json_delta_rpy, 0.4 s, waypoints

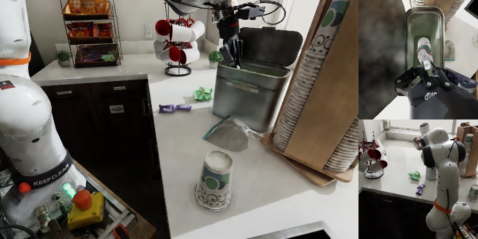R 600 -291 203, 2 -35 -94, -100 8 -5, 25. Camera -64 -502 407, 68 48 -55, 58 -81 0

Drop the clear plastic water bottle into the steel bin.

{"arm": {"position": {"x": 1.2, "y": -0.2, "z": 1.6}, "rotation": {"roll": 0.5, "pitch": -0.3, "yaw": -0.3}, "grip": 0.05}}
